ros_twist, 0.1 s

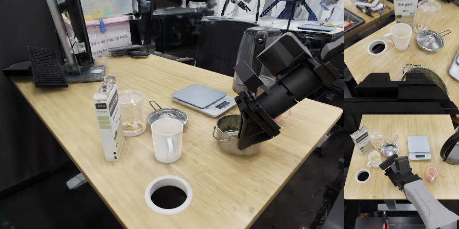R 322 150 40, 50 49 -71, 70 -71 0, 6. Camera 131 534 348, 65 -58 -49, -67 -74 -2

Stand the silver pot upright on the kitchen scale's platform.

twist: {linear: {x: -0.007, y: -0.007, z: 0.026}, angular: {x: -0.06, y: 0.05, z: -0.02}}
gripper: {position: 0.000}
